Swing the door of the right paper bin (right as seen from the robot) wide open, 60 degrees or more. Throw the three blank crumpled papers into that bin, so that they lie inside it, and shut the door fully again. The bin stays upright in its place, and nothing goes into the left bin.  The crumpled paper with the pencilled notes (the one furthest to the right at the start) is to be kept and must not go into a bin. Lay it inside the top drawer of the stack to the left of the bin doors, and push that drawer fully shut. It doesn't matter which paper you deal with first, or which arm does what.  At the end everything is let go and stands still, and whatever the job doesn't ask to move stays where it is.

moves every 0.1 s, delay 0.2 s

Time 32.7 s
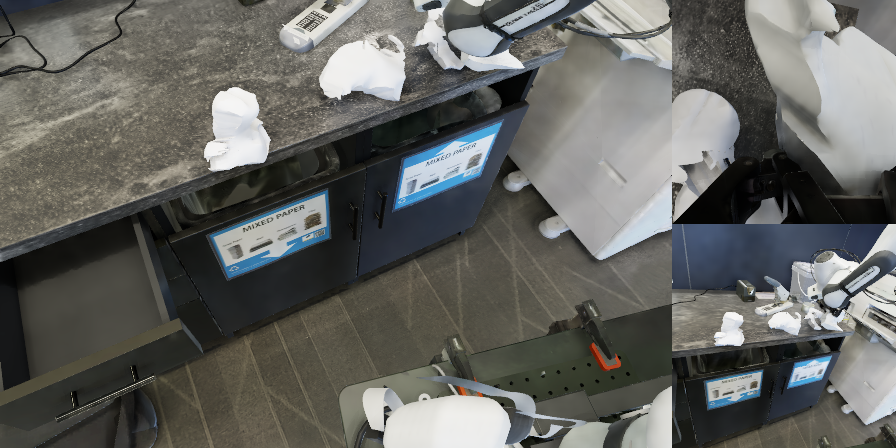C558 R575645445544581538566499425045e580535322

R502496497
R501498499
hold
hold
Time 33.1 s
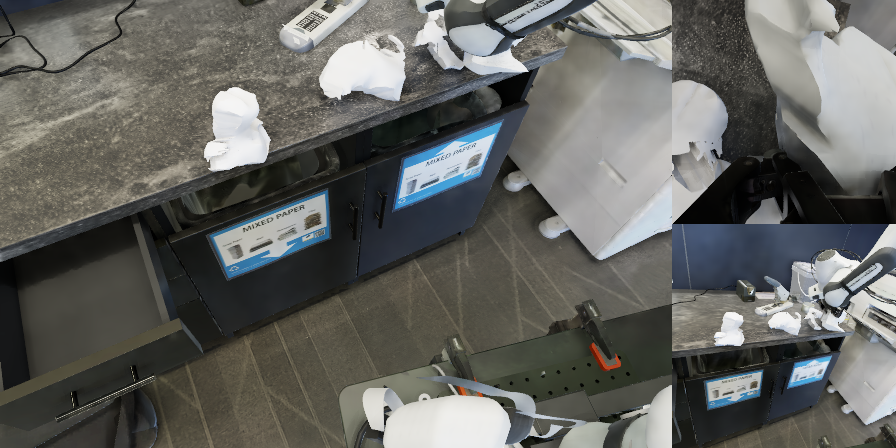C558 R575644443544582537567497426045e580533321

R499502502
R500501502
R500501502
R500501502
R500501502
R500501502
R500501502
R500501502
R500501502
R500501502
R499501502
R499501502
R499501502
R499501502
R489501491499503503490
R478500480497506505490
R469499470496508507490
R476497474497506504490
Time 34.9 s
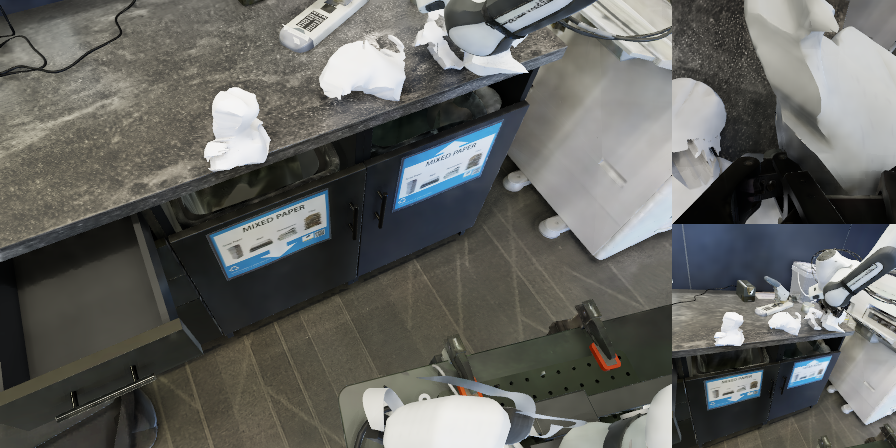C558 R574644442543583535566498425045e580533321

R477495469497507504490
R476494463496509505490
R472494457495511506490
R480492465497509504490
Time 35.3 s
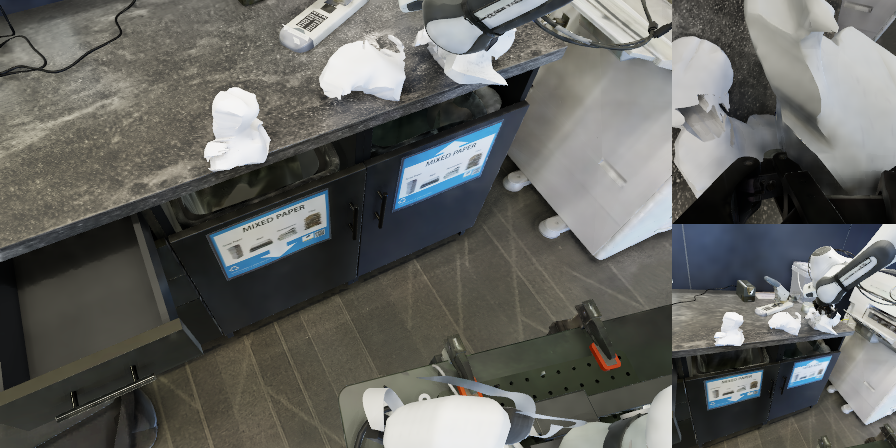C558 R564646436539588529562499421045e579532320

R479492464497509504490
R477493462497510504490
R473494457496511505490
R480494465497509503490
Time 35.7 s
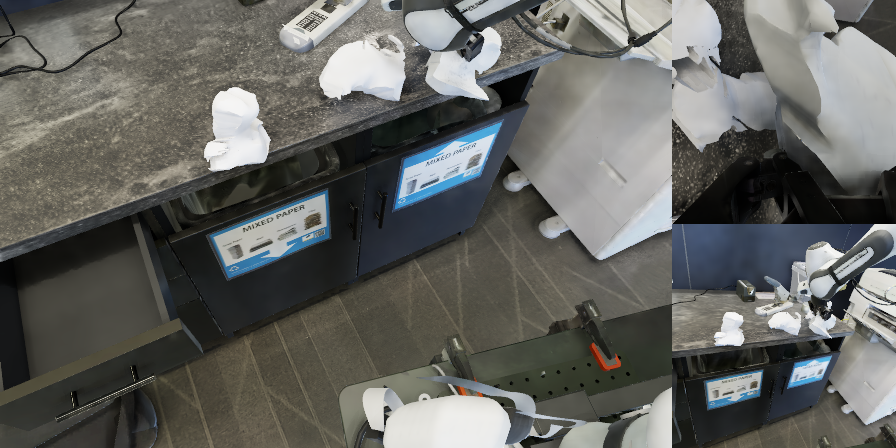C558 R556646428535591522556498417045e578530318

R479494465497509504490
R478494463496510504490
R474495459496512505490
R481494467497509503490
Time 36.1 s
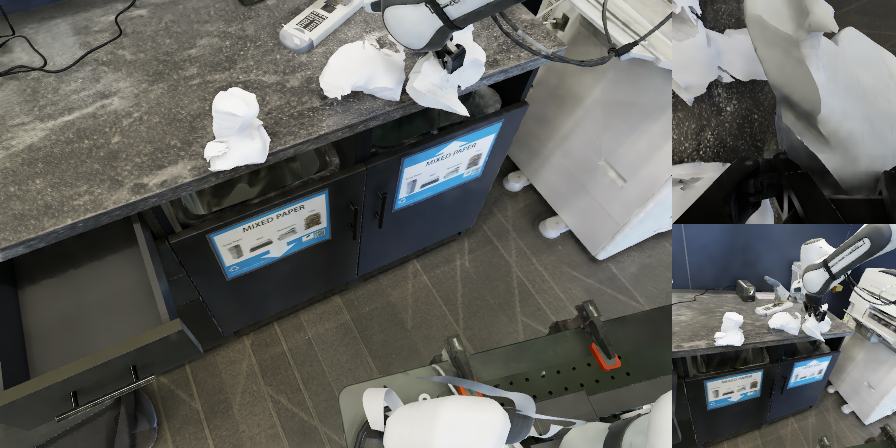C558 R547646419530594515550498413045e576528316

R480494466497510503490
R478495464496511504490
R473496461496512505490
R481495469497509503490
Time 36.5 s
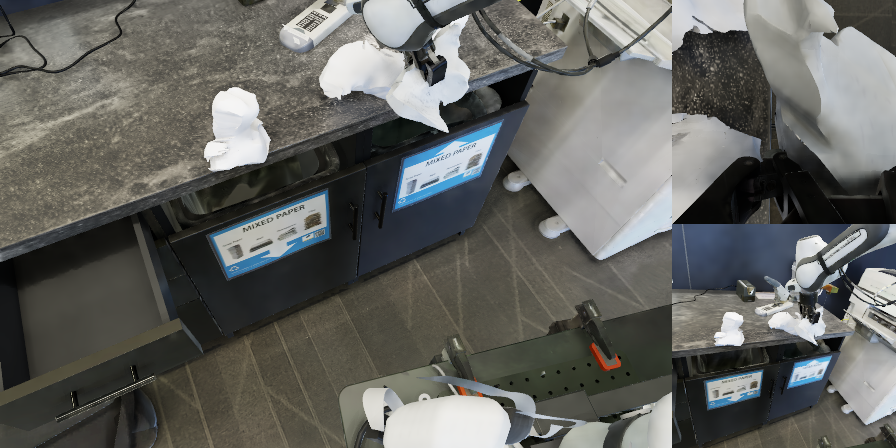C558 R539647411526596508543496410045e575527314

R480495468497510503490
R478495466497511503490
R473496462496513504490
R481495469497510502490
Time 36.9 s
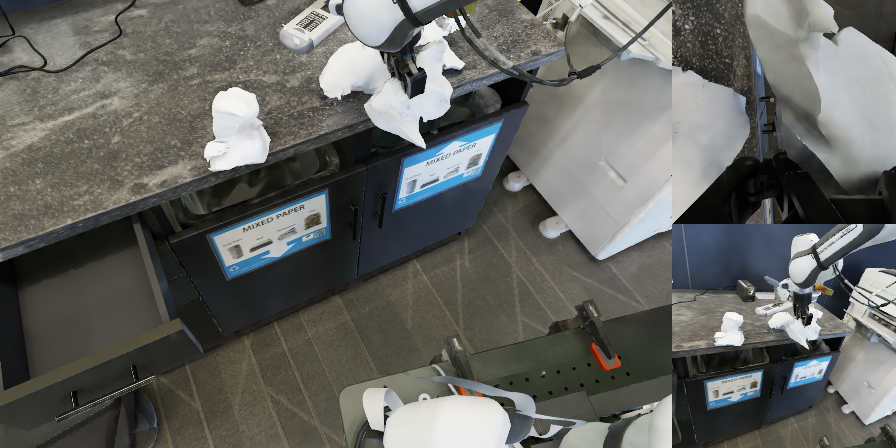C558 R530647404520598502535495407044e574526313

R480496469497510502490
R478496468497511503490
R473497464496513504490
R482496471497510502490
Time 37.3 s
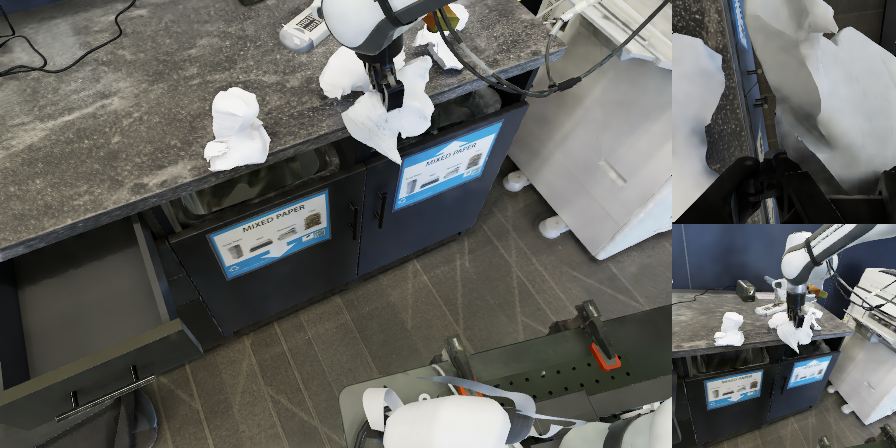C558 R522648397515599497529492405044e573526313

R480497471497510502490
R478498469497512502490
R472499466496513503490
R480499473497510502490
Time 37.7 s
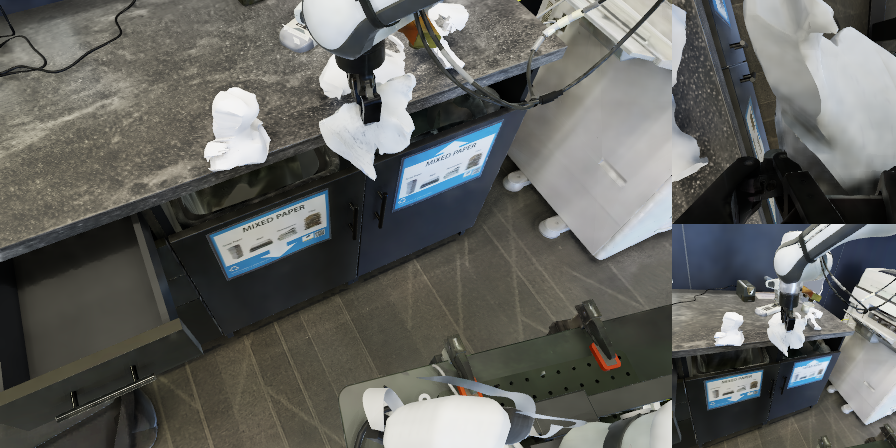C558 R513649390509599491521489403044e571526312

R478500473497511502490
R476501473497512503490
R470503470497514504490
R478503477498511503490
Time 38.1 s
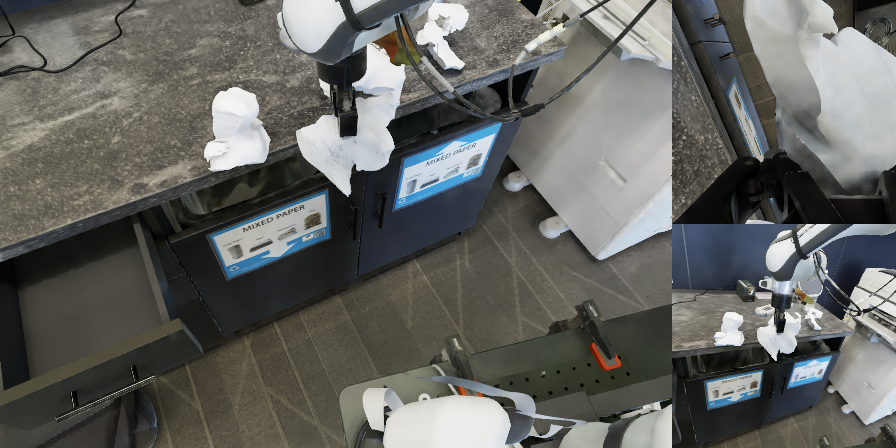C558 R503649381503599485511485402044e570526311

R475505478498511503490
R472507477498512504490
R466508475497514505490
R475507480498511503490
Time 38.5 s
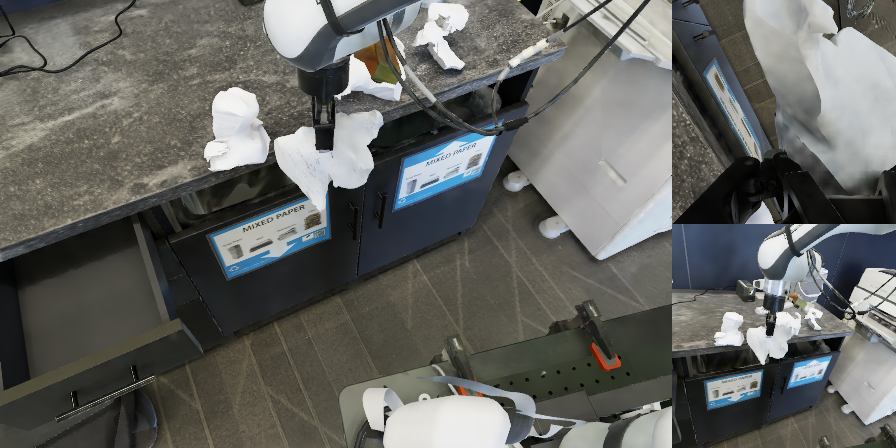C558 R495649374497598481502481402044e568526311

R474508480498511503490
R471508479498512503490
R465509475497513504490
R474508480498511503490
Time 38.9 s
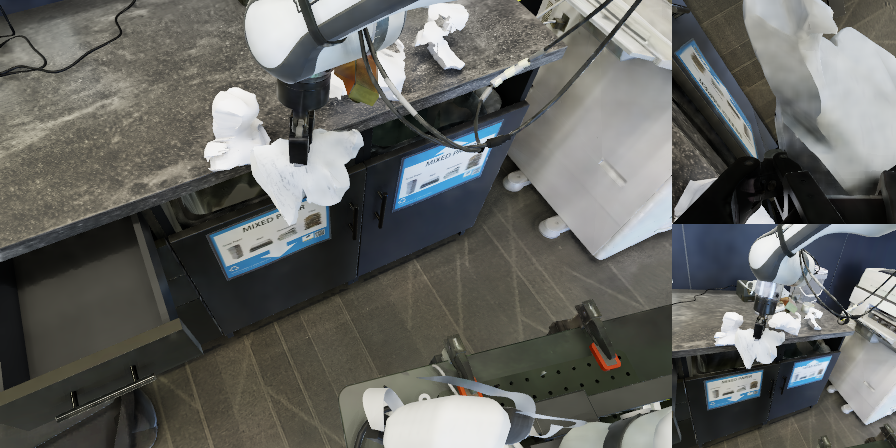C558 R485651368490597477494477403044e566527311

R473508480498511503490
R471509480498512503490
R465509477497513504490
R474508481498510503490
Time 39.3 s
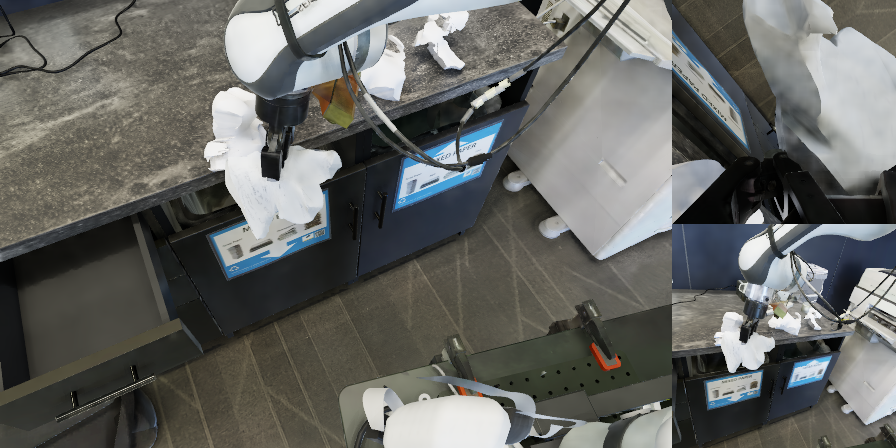C558 R475653362483595475486472405044e564528312

R473509480498510503490
R471509480498511503490
R465510477497512503490
R474508482498509502490
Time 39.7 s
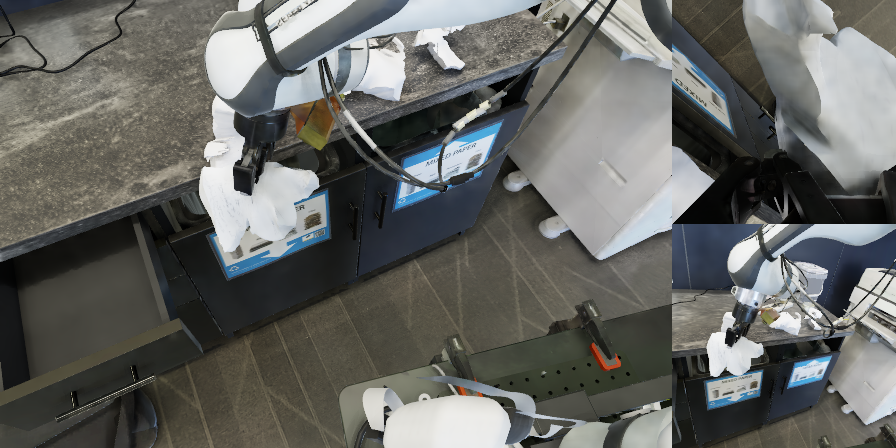C558 R466654356476593473480468407044e561530312

R472509482498509502490
R469509483498510503490
R462510481498511504490
R471508485498509502490
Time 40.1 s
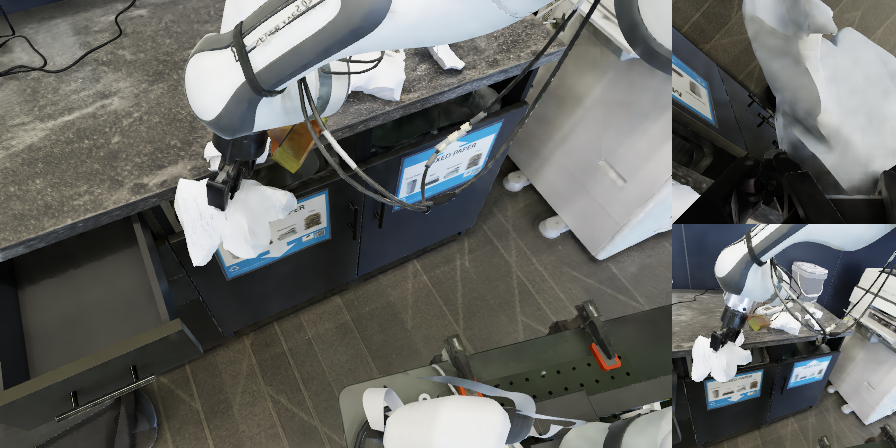C558 R458656351471592472475465410044e559532313

R468510485498508502490
R465510487499507502490
R458511486499508503490
R467509489499506502490
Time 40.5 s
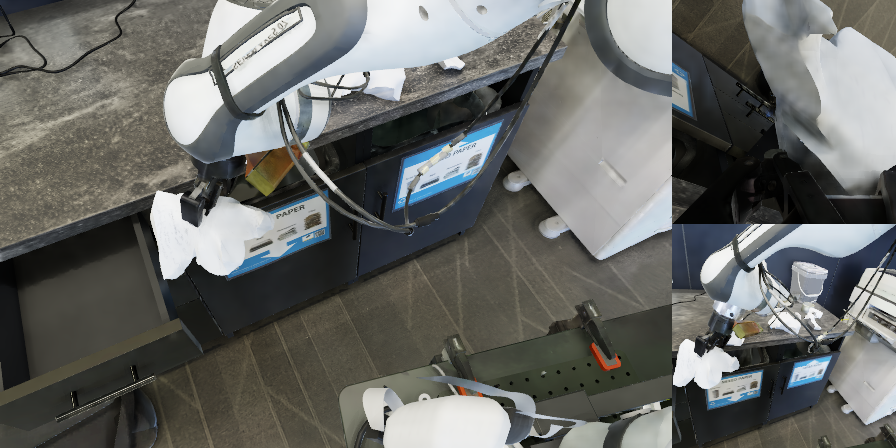C558 R448658345466590472470462413044e555535313

R465511489499506501490
R462512491499506501490
R456514491500506501490
R466512494500505501490
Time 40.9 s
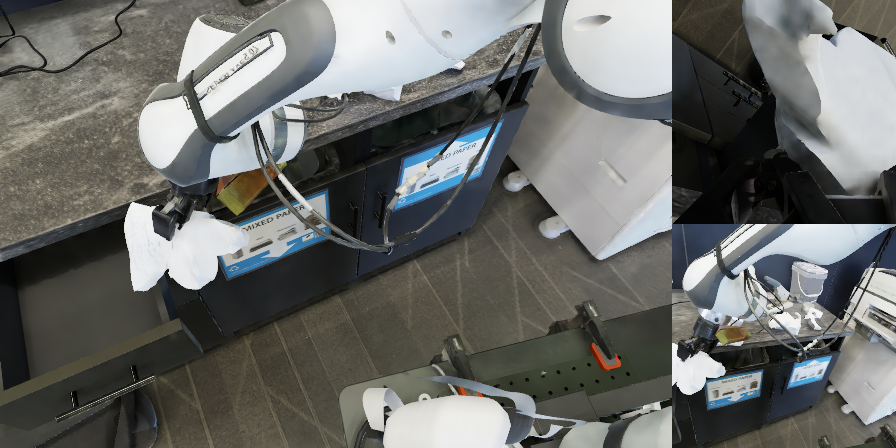C558 R437661340462588472467459415044e549540314

R465515494501506500490
R464517495501507500490
R458518494501509500490
R467515495502507499490
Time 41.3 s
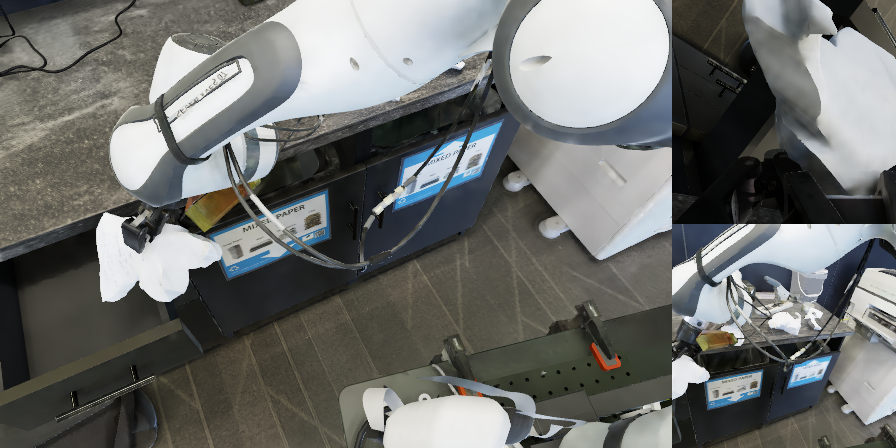C558 R428663337460587472465457416044e544544314

R465517494502508499490
R463518495502510499490
R458520494502511499490
R467516496502509499490
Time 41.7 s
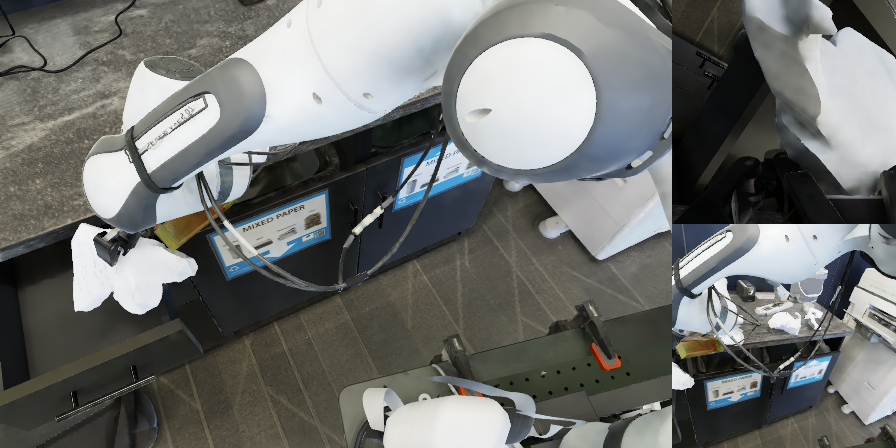C558 R416667333457587475460457419044e537551311

R466519495502510500490
R464521496502511500490
R460525495502513500490
R459532494502513500490
